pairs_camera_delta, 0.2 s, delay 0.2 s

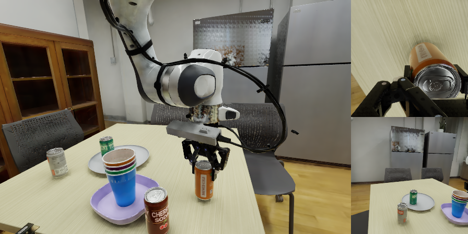R 86 170 514, 4 97 26, -81 -12 57, 59. Camera 384, -4 -97 -26

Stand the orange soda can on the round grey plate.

position x=-96 y=-68 z=+65 rotation rx=-0.7 ry=-9.7 rz=-2.6 grip=-40
